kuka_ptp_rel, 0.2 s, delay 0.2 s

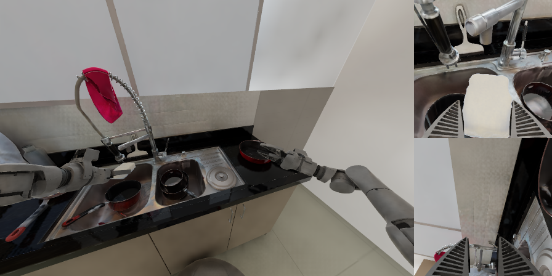R joints -31 -49 1 -55 84 -73 57, 590 -283 181, 58 81 9, 18 -1 -98, 45. L joints 94 53 -58 -129 -93 62 22, 469 463 120, 73 0 -68, 5 -100 5, 77. Base. Camera 50 26 559, 87 0 -50, 0 -100 0

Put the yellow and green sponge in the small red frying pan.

R: GRIP(45.4)
L: PTP_REL {A1 -0.30, A2 -0.58, A3 -0.08, A4 4.60, A5 3.53, A6 -2.07, A7 -1.00}
L: GRIP(38.4)
